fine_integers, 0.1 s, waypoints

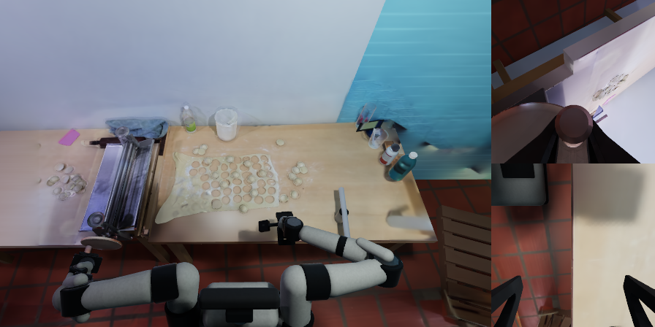R 313 -173 134, 4 0 -100, 100 2 4, 89. L 231 660 88, 57 49 -66, -1 81 59, 23. Camera -83 -17 1270, 55 0 -84, 0 -100 0
31297,-17300,13405,21827,22174,477,8920,23083,66031,8827,2277,24281,7924,2260

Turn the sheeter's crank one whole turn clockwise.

31491,-17287,13604,21826,22180,476,8906,23084,66143,10025,2931,23608,10062,0
